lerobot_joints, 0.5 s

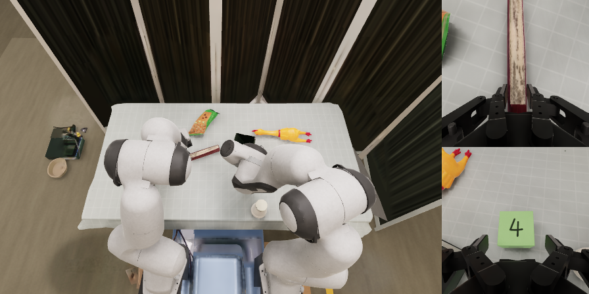R joints -8 6 34 -145 -49 130 96, 412 -150 109, 14 -52 -84, -97 -24 -1, 85. L joints -16 20 15 -137 -56 150 70, 495 222 36, 9 -33 -94, -91 -41 6, 29. Camera -83 17 1209, 48 3 -88, 8 -100 1
{"right_j1.pos": -7.6, "right_j2.pos": 5.7, "right_j3.pos": 33.7, "right_j4.pos": -144.7, "right_j5.pos": -49.0, "right_j6.pos": 130.4, "right_j7.pos": 96.3, "right_grip.pos": 100, "left_j1.pos": -15.8, "left_j2.pos": 20.4, "left_j3.pos": 15.1, "left_j4.pos": -136.5, "left_j5.pos": -56.5, "left_j6.pos": 150.3, "left_j7.pos": 69.7, "left_grip.pos": 35}

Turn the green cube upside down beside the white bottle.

{"right_j1.pos": -8.2, "right_j2.pos": 16.9, "right_j3.pos": 28.1, "right_j4.pos": -143.0, "right_j5.pos": -61.8, "right_j6.pos": 134.4, "right_j7.pos": 104.7, "right_grip.pos": 99, "left_j1.pos": -15.8, "left_j2.pos": 20.4, "left_j3.pos": 15.1, "left_j4.pos": -136.5, "left_j5.pos": -56.5, "left_j6.pos": 150.3, "left_j7.pos": 69.7, "left_grip.pos": 0}
